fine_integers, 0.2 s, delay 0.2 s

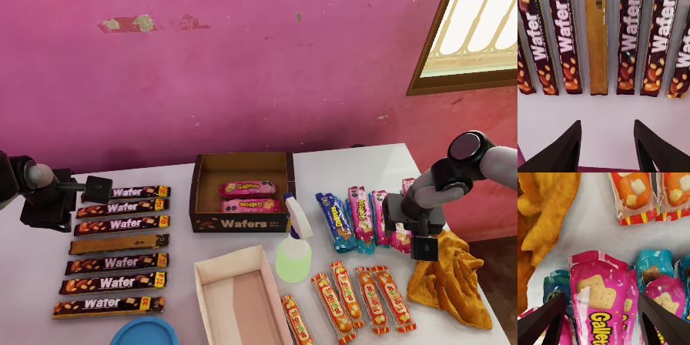R 388 -291 82, 1 0 -100, 21 98 1, 59. L 456 372 164, 9 0 -100, -100 4 -9, 43. Camera 11 62 778, 64 -8 -77, -13 -99 0
38775,-29083,8235,3381,31143,92,5852,45560,37241,16411,-21352,22133,-1008,4254

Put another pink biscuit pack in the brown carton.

38608,-29135,6948,3365,31177,84,5950,45580,37246,16428,-21357,22138,-1008,4314
